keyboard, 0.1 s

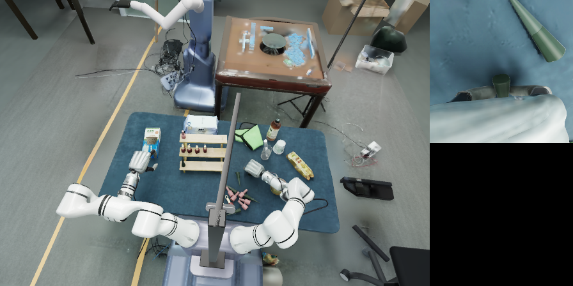R 261 1316 618, 2 99 16, -80 -8 59, 18, tips -2 103 116, -12 124 141, -19 82 91, -37 86 78, -52 84 64. L -281 1023 540, 44 79 43, -14 -41 90, 27, tips -30 93 118, -27 116 153, -7 83 92, 3 93 75, 22 92 73. Camera 1327, 2 84 54, 100 -2 0

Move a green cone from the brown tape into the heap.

R> a1 r4 s1 x18 L> z4
